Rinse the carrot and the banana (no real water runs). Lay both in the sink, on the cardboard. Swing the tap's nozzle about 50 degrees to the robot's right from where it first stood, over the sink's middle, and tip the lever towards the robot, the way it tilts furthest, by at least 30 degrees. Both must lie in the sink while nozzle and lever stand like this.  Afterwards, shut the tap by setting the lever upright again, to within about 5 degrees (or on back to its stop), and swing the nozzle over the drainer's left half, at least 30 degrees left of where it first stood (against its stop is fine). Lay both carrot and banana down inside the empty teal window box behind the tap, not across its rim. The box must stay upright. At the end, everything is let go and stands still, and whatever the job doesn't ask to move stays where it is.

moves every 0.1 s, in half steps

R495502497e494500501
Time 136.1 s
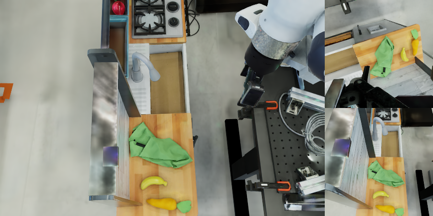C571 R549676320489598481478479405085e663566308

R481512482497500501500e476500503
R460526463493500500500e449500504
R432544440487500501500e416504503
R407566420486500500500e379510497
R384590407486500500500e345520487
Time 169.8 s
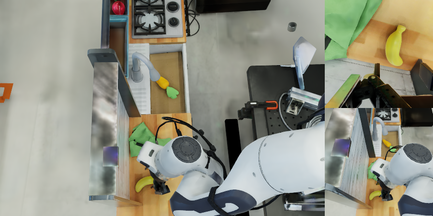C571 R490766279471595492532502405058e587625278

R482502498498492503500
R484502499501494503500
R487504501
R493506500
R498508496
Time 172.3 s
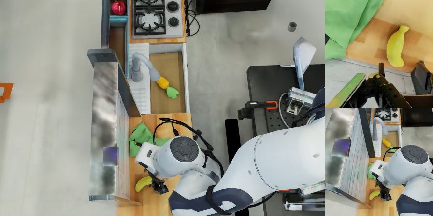C571 R489770279471595492534502406046e586628279

R491566492
R479562488
R473558486
R475544488
R475538488
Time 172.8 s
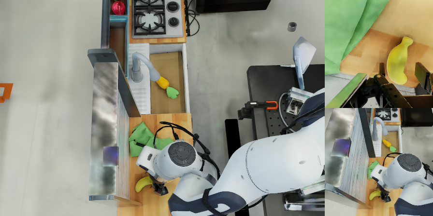C571 R489780278473596492534502406046e584637279

R473532489
R475528490
R477526491
R478524493
R479524495
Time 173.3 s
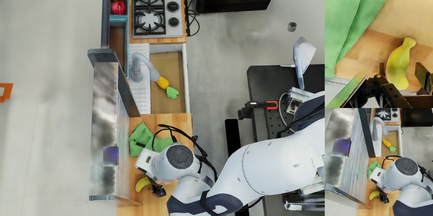C571 R487784277472596492533502406046e584642279

R479522495
R481518497
R482516498
R485510497496500499460
R487508498496500499460
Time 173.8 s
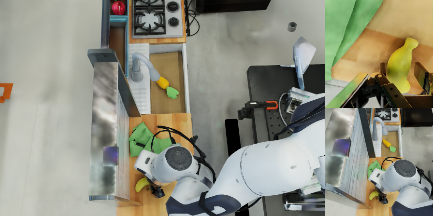C571 R486786277471595492533502406039e584646279

R488504499496500499460
R488504499497500498465
R490504500497500498473
R491504499497500498474
R494504498497500498474
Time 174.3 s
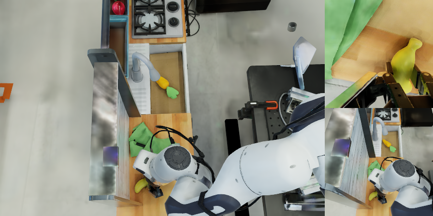C571 R485786277471595492533502406026e584646279

R496504499498500499474
R498504499
R501504498
R504504498
R504504498
R504504498
R504504498
R504504498
R504504498
R504504498
R504504498
R504504498
R504504498
R504504498
R504504498
R504504498
R504504498
R504504498
R507464500
R511424502
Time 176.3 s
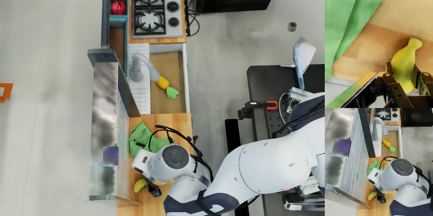C571 R484786277471595491533501406026e583646280

R518384517498502499490
R526344532498504499490
R525358534
R538384557498506496490
R550416575497510493490
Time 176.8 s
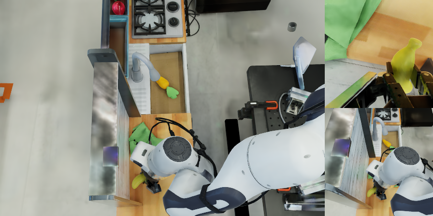C571 R484772279471595491530500405026e584633280

R559438595498512492490
R548450579499510494490
R544456578498510496490
R542460577498510496490
R545464586497512498490
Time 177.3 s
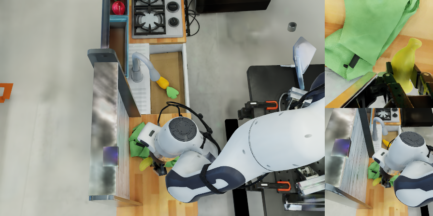C571 R491770294474596494522500403026e584627285

R537462571497510498490
R536462575496510499490
R537462578496512499490
R541464586496514499490
R533462569496510499490
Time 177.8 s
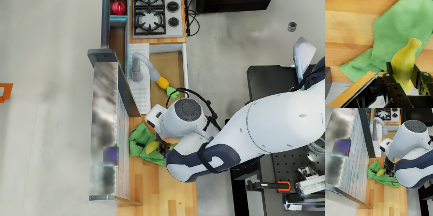C571 R497771310477597496513498401026e584625292

R534462571496510499490
R534462574496510499490
R538464584496512499490
R533464569497510501490
R535464572497510501490e511460522
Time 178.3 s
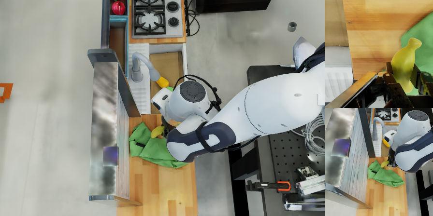C571 R501772322479598497505498400026e583624298

R536464575496512499490
R538464584497512498490
R530462566497510501490
R531464572497510501490
R533466576497512501490
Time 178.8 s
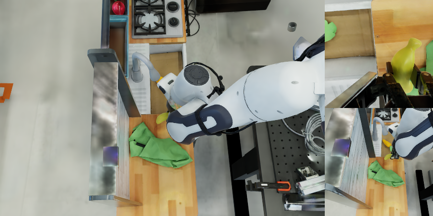C571 R506773335481598498497497400026e583623302

R538468586497514501490
R531466569497510501490
R528470572497512501490
R529474575497512501490
R529480585497514501490
